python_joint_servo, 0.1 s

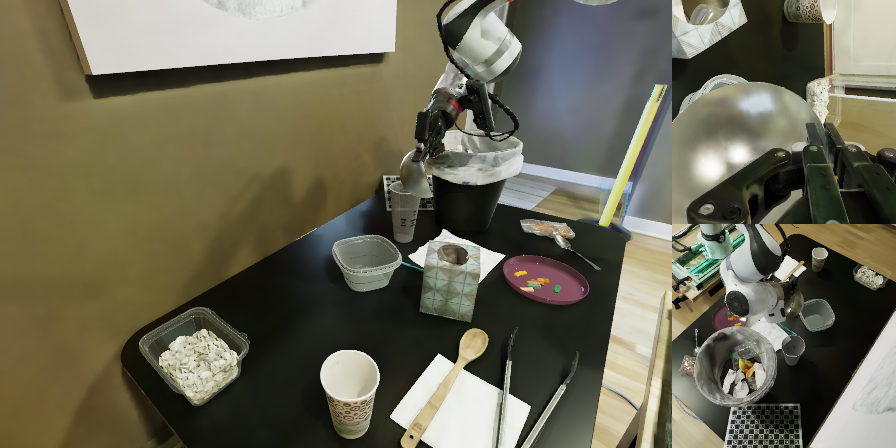R joints -45 34 26 -94 32 98 -31, 598 -62 312, -6 78 -62, 5 62 78, 5. Camera 203 603 545, 63 -63 -46, -72 -70 -3
arm.servo_j([-0.781, 0.586, 0.455, -1.634, 0.553, 1.711, -0.544])
arm.gripper.move(0.005)

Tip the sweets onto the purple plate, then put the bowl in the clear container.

arm.servo_j([-0.610, 0.669, 0.397, -1.538, 0.550, 1.858, -0.073])
arm.gripper.move(0.000)
